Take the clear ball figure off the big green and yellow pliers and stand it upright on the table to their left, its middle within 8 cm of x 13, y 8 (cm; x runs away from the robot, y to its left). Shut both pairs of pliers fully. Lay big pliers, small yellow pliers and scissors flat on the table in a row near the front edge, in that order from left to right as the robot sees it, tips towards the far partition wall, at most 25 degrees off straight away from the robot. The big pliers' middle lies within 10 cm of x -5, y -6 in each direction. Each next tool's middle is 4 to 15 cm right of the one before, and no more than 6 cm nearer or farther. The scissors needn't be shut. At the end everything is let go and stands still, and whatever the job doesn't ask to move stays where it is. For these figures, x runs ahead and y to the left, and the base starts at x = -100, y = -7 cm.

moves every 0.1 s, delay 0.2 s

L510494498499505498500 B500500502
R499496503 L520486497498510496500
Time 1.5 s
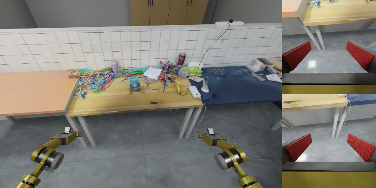C543 R604705373501569573600501498085e608646233 L389704374497568574600502503084e386646233 E500543

R499496503 L527480496498514494500
R500498502 L531478495498516493500
R500498501 L531478494497517494500
R499497501 L531477495496517494500
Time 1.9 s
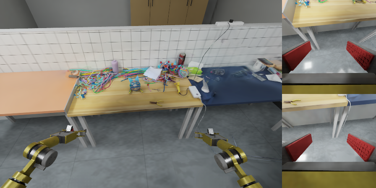C543 R604705373501569573600501498084e608646233 L399698373514569571599493487084e375643236 E500543

R499499501 L531476495496517494500
L531477495497516493500
L531477495496516493500
L531477494495516494500
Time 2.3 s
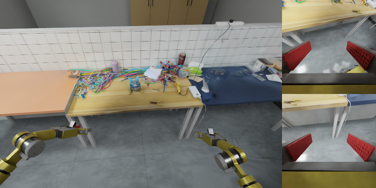C543 R604705373501569573600501498084e608646233 L413689371538570560591482464084e358635245 E500543

L531477495496516494500
L531477495496516494500
L531477495494516494500
L532477495494516494500
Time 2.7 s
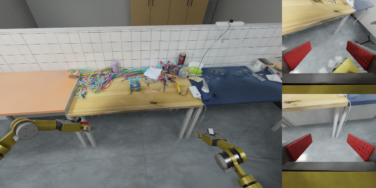C543 R604705373501569573600501498084e608646233 L427680368558568544578470445084e350626258 E500543

L533476496495515494500
L533476495494515494500
L533476495494515494500
L533475495494515494500
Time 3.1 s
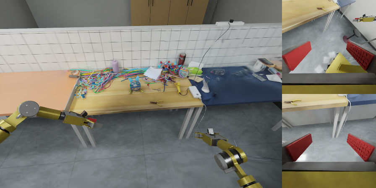C543 R604705373501569573600501498084e608646233 L440671366572566523560459431084e352618274 E500543

L529479495494514495500
L526482497495512495500
L514489499497506497500
L504496500
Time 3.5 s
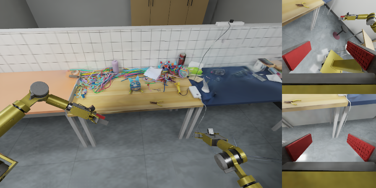C543 R604705373501569573600501498084e608646233 L453662364579561501540448425084e362611289 E500543

hold
L500501498
L500501498
hold
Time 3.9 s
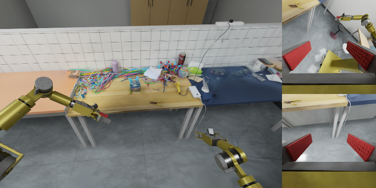C543 R604705373501569573600501498084e608646233 L456660364581559497536446424084e366609293 E500543

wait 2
R499500500e500500501
R496501499499501502500e500500501
R491503498498503505500e499500503
R486504497497504506500e498500504
R481506496496504508500e497500504
R476506495496505510500e496500505
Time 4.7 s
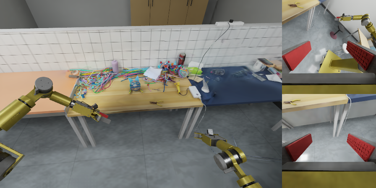C543 R602706372500570571600505494084e608646233 L456660364581559497536446424084e366609293 E500543

R473507493495507511500e495500506
R470508491494507512500e495500507
R466507490493508513500e494500508
R464507488491509513500e494500510
